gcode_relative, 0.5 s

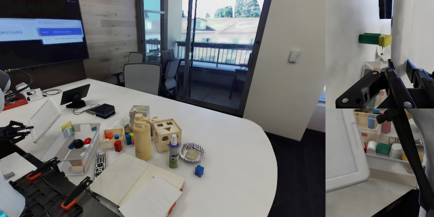R 316 534 127, 92 -33 -21, 20 -6 98, 24. Camera -10 -539 653, 78 45 -44, 49 -87 -1

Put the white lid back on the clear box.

G91 G1 X36.4 Y-75.5 Z23.9 A3.0 B5.9 C-14.9 S0.4
